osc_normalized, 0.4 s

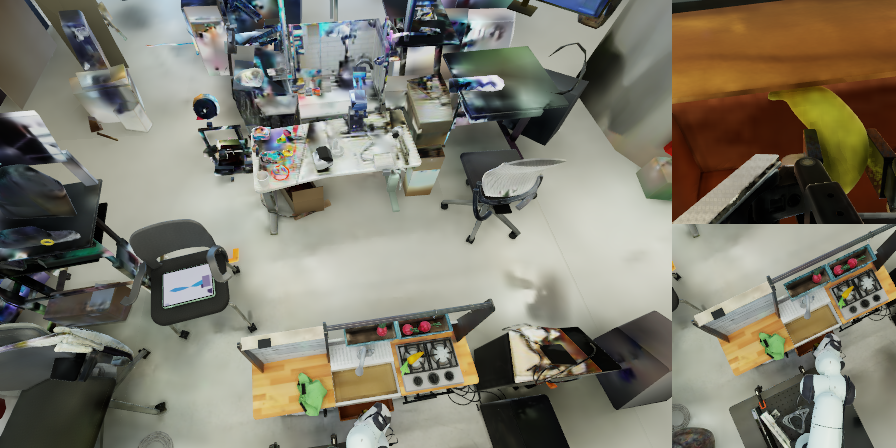R 441 -297 -211, 47 7 -88, 1 100 8, 26. Camera 420 -136 1851, 50 -5 -86, -9 -100 0

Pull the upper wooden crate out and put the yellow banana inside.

[0.015, 0.146, -0.046, 0.027, 0.000, -0.005, 1.00]
